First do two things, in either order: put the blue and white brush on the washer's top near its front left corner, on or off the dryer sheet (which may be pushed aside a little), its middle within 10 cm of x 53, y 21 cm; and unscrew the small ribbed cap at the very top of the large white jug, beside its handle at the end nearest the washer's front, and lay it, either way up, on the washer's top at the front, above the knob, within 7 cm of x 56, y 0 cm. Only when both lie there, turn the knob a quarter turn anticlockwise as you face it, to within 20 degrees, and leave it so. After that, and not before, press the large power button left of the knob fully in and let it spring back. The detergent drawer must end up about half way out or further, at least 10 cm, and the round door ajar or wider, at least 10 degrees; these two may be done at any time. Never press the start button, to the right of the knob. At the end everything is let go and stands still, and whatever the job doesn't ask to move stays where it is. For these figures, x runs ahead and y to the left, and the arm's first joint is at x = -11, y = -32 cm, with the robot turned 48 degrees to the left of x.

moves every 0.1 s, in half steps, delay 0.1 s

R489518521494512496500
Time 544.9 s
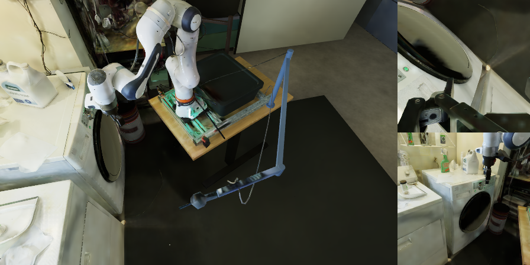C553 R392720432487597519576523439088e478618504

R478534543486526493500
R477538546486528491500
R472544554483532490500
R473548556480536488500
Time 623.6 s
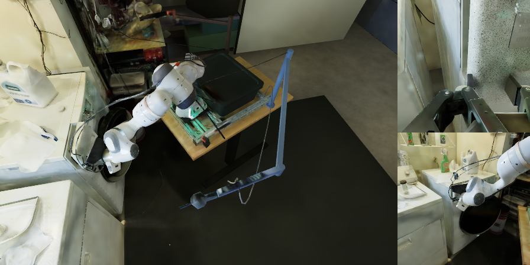C553 R343768399411544509509500600043e474664435

R600500519
R590500516
R583500514
R572500514e537470524
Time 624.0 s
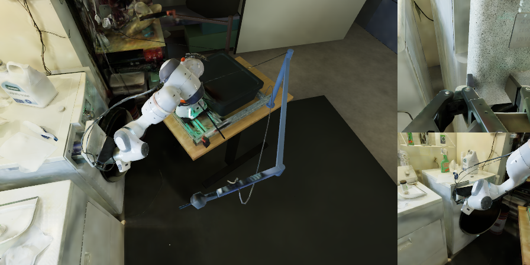C553 R357768402411544509510499600043e483659437

R563500512e530472521
R554500511
R547500509
R535500508
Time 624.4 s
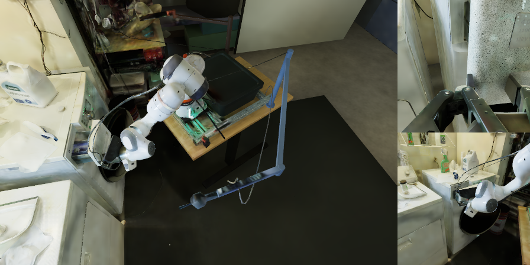C553 R364768403411544509510499600043e487656440

R533500506
R531500507
R533500506
R533500508
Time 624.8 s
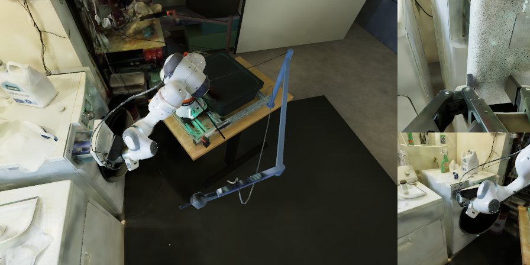C553 R367768403411544509510499600043e488654441

R531500507
R526500505
R519500505
R517500504
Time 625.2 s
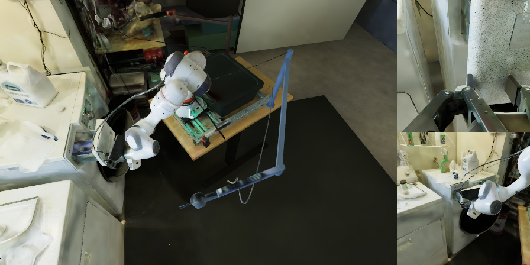C553 R369768404411544509509499600043e489653442

R514500503498500505490
R514500503498500505490
R512500504
R508500503
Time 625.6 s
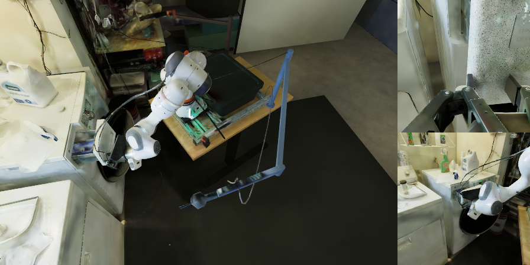C553 R370768404410544509509499600043e490653442

hold
hold
hold
hold
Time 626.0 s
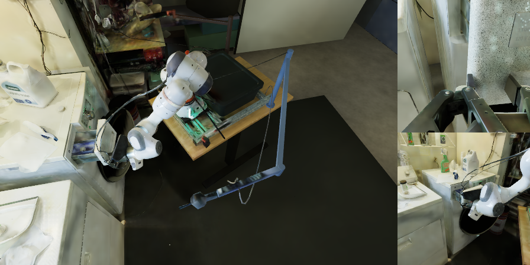C553 R372768404410542508509499600043e491653442

R496500501498502501517
R496500501498502501517
R496500501498502501517
R495498498503500501512
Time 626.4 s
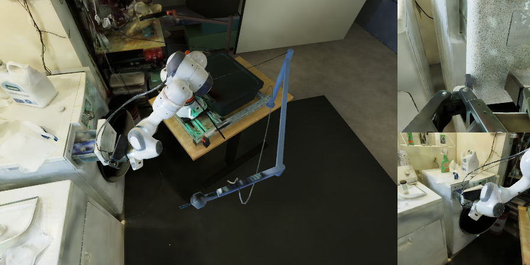C553 R372768405410543508510501599052e491653442

R493494492
R492492490
R492494490
R494494490
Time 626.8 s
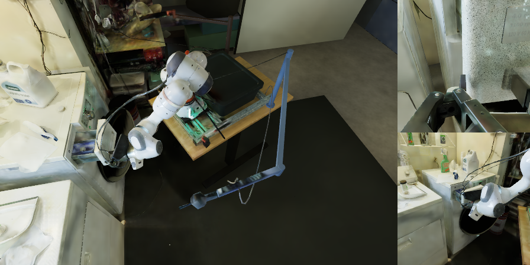C553 R372768405410542509510502599060e491653442

R494496491
R495498493
R495500498
R496500500
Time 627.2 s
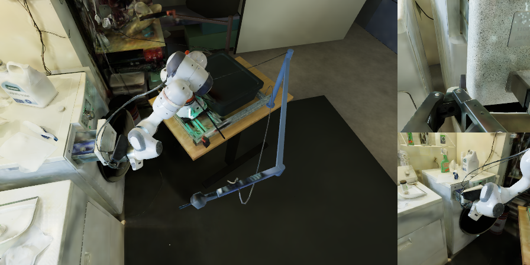C553 R372768404410542508509500600060e491653442

R514500503
R531498503
R542496503
R540496503
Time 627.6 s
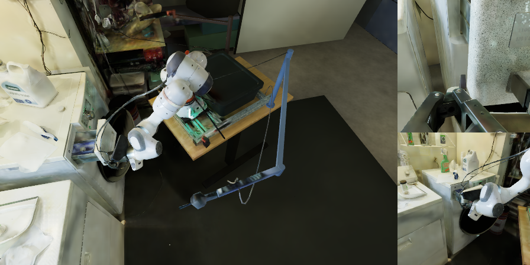C553 R372767404410542509509500600060e491653443

R542496509
R539496512
R536496516
R536496516
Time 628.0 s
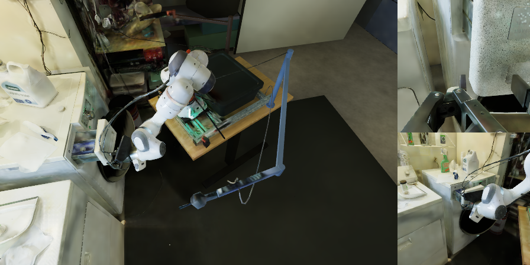C553 R376767403409541508509500600060e493652444

R536496516
R536496514
R534498515
R527498515
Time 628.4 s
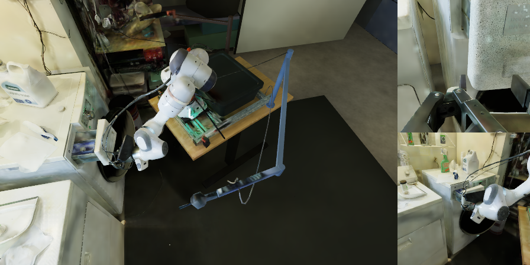C553 R379766403409541508509500600060e495651445

R521498515
R516500513
R516500513
R515500511
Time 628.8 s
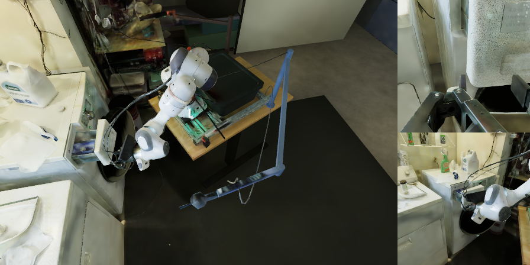C553 R380766403409541508509500600060e495650446

R513498510
R509498507
R504498505
hold
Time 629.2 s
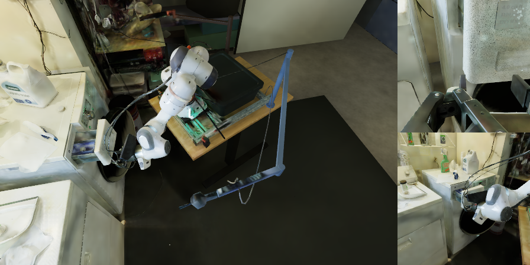C553 R382766405410542509509499600060e495649447

hold
hold
R497500497
R497500497
R497500497
R497500497
R497500497
R497500497
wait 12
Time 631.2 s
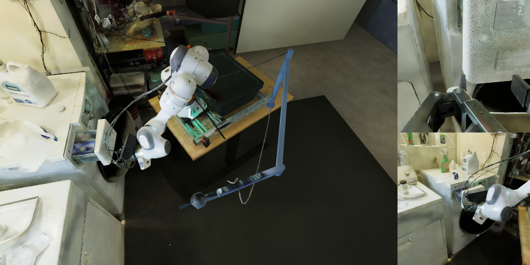C553 R382766405410542509510500600060e495648447

hold
hold
hold
hold
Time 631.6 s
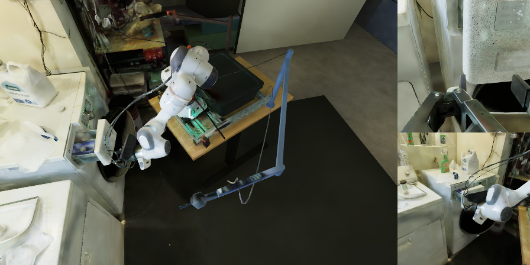C553 R382766405409542509509499600060e495649447

hold
hold
hold
hold
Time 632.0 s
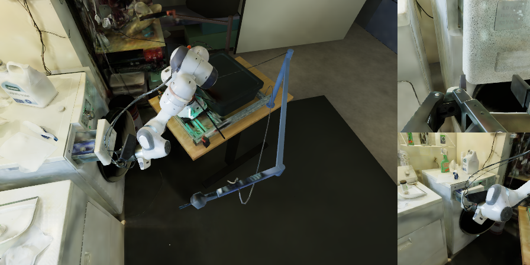C553 R382766405409542509509499600060e495649447

done
